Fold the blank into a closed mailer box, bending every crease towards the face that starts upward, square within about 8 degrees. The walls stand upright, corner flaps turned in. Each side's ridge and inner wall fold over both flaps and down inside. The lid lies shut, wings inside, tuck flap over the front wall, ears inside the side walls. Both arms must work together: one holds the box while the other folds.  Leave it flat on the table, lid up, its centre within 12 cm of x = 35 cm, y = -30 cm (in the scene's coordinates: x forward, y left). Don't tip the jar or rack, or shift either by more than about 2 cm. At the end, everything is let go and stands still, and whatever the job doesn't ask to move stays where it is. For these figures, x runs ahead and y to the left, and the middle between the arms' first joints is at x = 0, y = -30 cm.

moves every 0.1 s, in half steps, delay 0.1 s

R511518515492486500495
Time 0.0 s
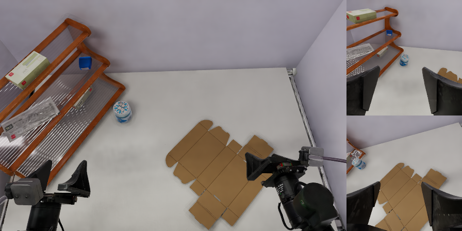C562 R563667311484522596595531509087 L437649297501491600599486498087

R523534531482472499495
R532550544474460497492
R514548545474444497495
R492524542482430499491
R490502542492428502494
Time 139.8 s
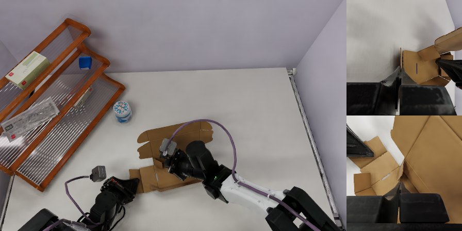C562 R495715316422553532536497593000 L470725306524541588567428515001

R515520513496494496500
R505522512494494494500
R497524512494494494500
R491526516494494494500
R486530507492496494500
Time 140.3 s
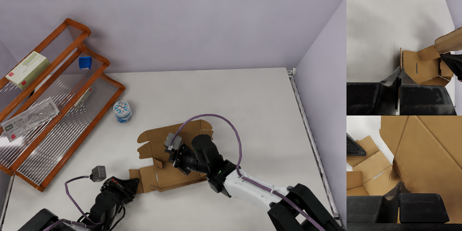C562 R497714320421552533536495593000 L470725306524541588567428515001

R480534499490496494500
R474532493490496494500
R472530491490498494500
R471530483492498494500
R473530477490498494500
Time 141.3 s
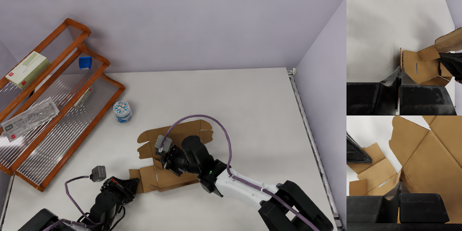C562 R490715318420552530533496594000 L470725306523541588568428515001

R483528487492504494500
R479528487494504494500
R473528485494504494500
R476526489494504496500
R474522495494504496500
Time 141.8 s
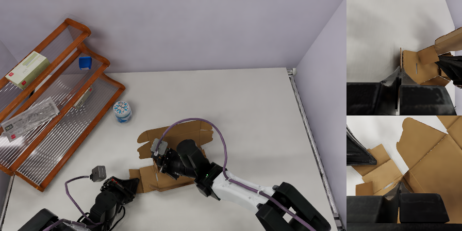C562 R487716315421553529533496594000 L470725306523541588568428515001

R476518501496504496500
R474518503496504496500
R474522501496502496500
R476526503494502496500
R476526505494504496500
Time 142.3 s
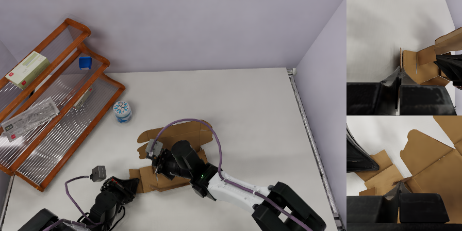C562 R484716315421553530533496594000 L470725306523541588568428515001

R482524503494504496500
R486522499494504496500
R490522498494502496500
R492522498494502496500
R490522498494502494500
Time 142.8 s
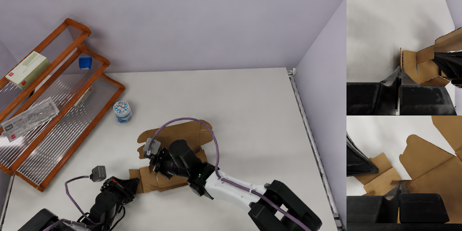C562 R482716316421553530533496594000 L470725306523541588568428515001

R490522498494502494500
R494522496494502494500
R500522494494502494500
R506516494
R504508498
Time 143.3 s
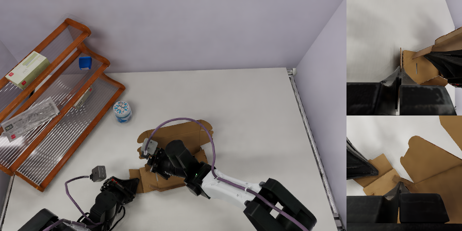C562 R481718316422555530534497594000 L470725306523541588568428515001

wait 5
R502498498
R508498498
R512498497
R516498495
R520498495
R526498495
R530498493
R534498494
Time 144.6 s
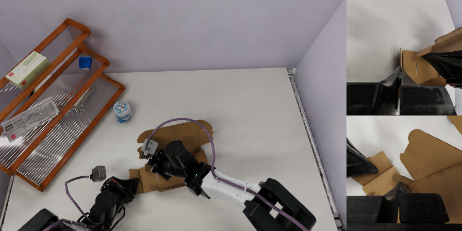C562 R482720315423556530535498594000 L470725306523541588568428515001

R534492496
R534484500504498504500
R530480499506496506500
R528480499506496506500
R526480499506494504500
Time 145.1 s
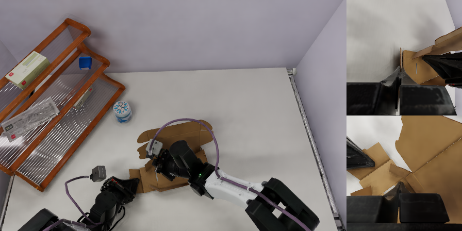C562 R486721315424558530536499593000 L470725306523541588568428515001

R524480501506494504500
R520478499506494504500
R516482495506496504500
R514484493506496504500
R514486493504496504500
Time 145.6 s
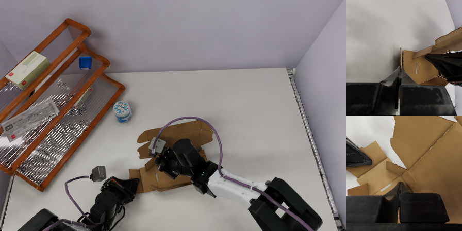C562 R487720317424557530536499593000 L470725306523541588568428515001

R514486495504496504500
R508482496506496504500
R504484500506496504500
R500492500
R500502500
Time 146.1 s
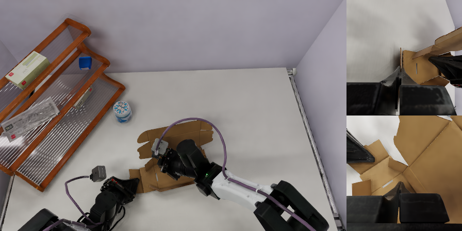C562 R489718315422555529534498594000 L470725306524541588568428515001

R500506500
R502506500
R502506500
R502506500
R502506500
R500506500
R500506500
R500506500
R500506500
R500506500
R500506500
R500506500
R500504500
R500504500
R500504500
R500504500
hold
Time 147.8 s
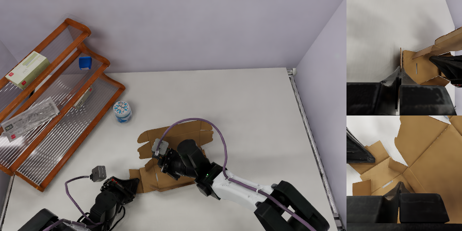C562 R489718315422555529533497594000 L470725306524541588568428515001

hold
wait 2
R518502503494512492500
R536504506489522483500
R552506508483532475500
R560500511481538473500
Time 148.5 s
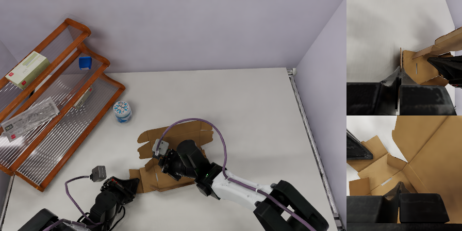C562 R491721315426560530537499593000 L470725306524541588568428515001

R557490519485540475500
R553480524489542479500
R537474522495532488500
R535478518494530490500
R533482516496528490500
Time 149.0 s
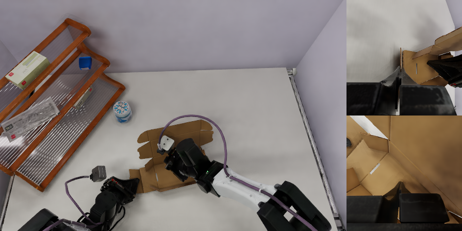C562 R500725316441573535553502585000 L470725306524541588568428515001

R535486516495528488500
R531486513496524490500
R528490511498518492500
R522496509500514494500
R520500509500512494500
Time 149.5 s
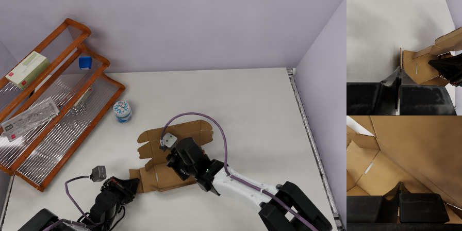C562 R502725317447576538560503580000 L470725306524541588568428515001

R520506509500512494500
R520510507500510494500
R520516507502510494500
R520516507502510494500
R518516507500508494500
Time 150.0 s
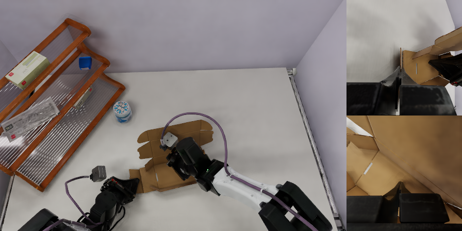C562 R502725317447576538561503579000 L470725306524541588568428515001

R518514505500508494500
R516514503500508494500
R516514503500508494500
R516516503500508494500
R516514501498506494500
R514514499498504496500
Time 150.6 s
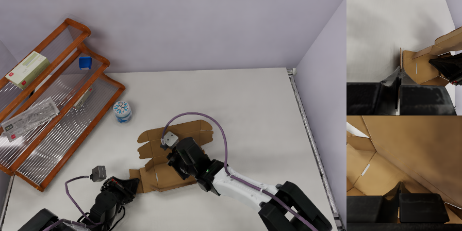C562 R503725318448575540563501578000 L470725306524541588568428515001

R514514497498504494500
R514514497498504494500
R514514497498502494500
R514514497498502494500
R512514497496502494500 L502494500498500504500
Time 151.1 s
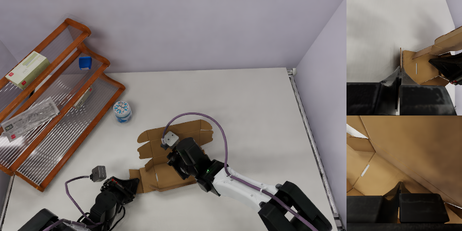C562 R503725319448575541563501577000 L470725306524541588568428515001

R514514497496502494500 L504488500498500510500
R514514497496502494500 L504482500495500516500
R514514495496502494500 L506480500495500518500
R512514495496500494500 L508482502493502522500
R512514495496500494500 L508486502493502524500
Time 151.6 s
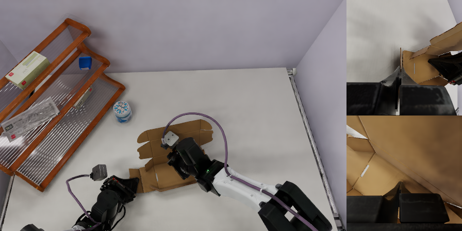C562 R503725319448575541564501577000 L471723306521543588571432517001

R512512495496500494500 L508486502493502524500
R512514495496500494500 L508486502493502524500
R512514495496500494500 L510484502493502522500
R512512495496500494500 L512482503495502520500
R512512495496500494500 L512480503495502518500
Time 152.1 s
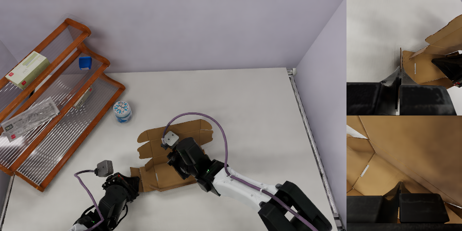C562 R503725319448575542564501577000 L471721306514549586580444519001

R512512495496500494500 L514478503495502516500
R512512495496500494500 L516476503495502516500
R512512495496500494500 L518476505495502514500
R512512495496500494500 L520476505495502516500
R510512494496500494500 L520476505495502516500
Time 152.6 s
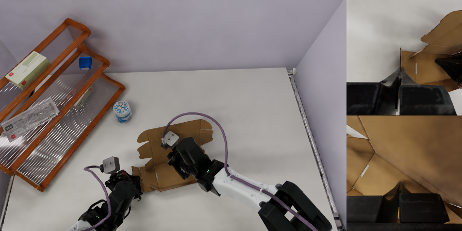C562 R503725319448575542564501577000 L472719306508554584587455521001

R510512492496500494500 L520476505495502518500
R510512492496500494500 L516482503493502522500
R510512492496500494500 L514486503493502524500
R510512492496500494500 L512490503493502528500
R510512492496500494500 L506498500493502522500
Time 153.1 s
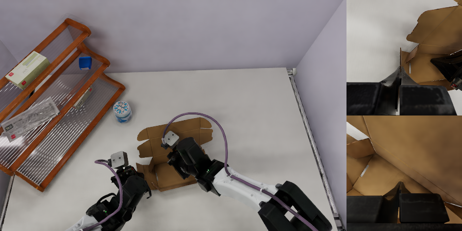C562 R503725319448575542564501577000 L476714307503556583591463521001

R510512492496500494500 L500502498495500516500
R510512492496500494500 L498504498498500510500
R510512492496500494500 L498502498498500508500
R510512492496500494500 L500502498498502506500
R510512492496500494500 L502502498498502506500
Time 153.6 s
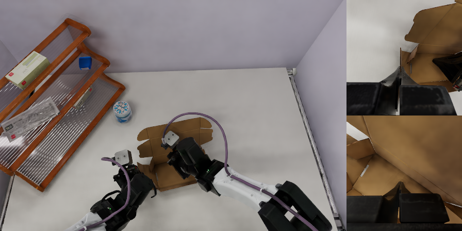C562 R503725319448575542564501577000 L476714308500557582593469522001

R510512492496500494500
R510512492496500494500
R510512492496500494500
R510512492496500494500
R510512492496500494500
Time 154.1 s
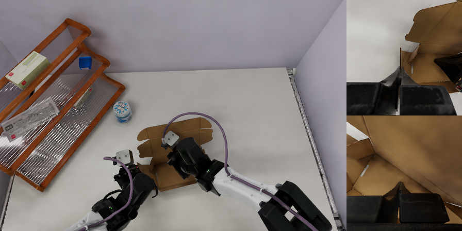C562 R503725319448575542564501577000 L476714307498558582593472522001

R510512492496500494500 L508496500498502508500
R510512492496500494500 L514494503495502514500
R510512492496500494500 L516490505493500522500
R510512492496500494500 L516490503493500524500
R510512492496500494500 L510494500491500528500
R510512492496500494500 L504498498491498530500
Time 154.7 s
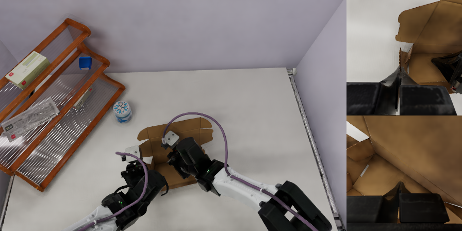C562 R503725319449575542564501577000 L480712309494559580596481521001

R510512490496500496500 L502500498491498532500
R510512490496500496500 L502500498488498534500
R510512490496500496500 L498502498489498532500
R510512490496500494500 L496502496491498530500
R510512490494500494500 L492504494491498530500
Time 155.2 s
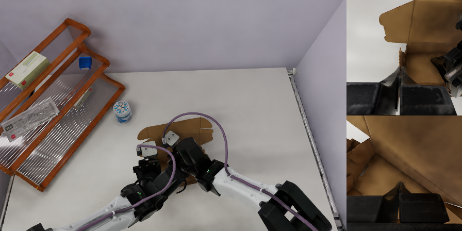C562 R503725319449575542564501577000 L484710310484561578598498521001

R510512490494500494500 L492502496491498528500
R510512490494500494500 L490504494493498522500
R510512490494500494500 L486504493493498514500
R510512490494500494500 L482504491496496508500
R510512490494500494500 L484504493496496506500
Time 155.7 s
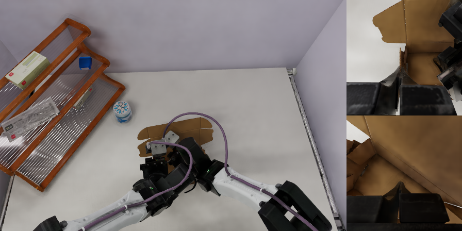C562 R503725319449575542564501577000 L485710310477561576597510521001

R508512490494500494500 L486504493496498504500
R510512490494500494500 L488506493
R510512490494500494500 L490506494
R510512490494500494500 L490506496
R510512490494500494500 L492504496
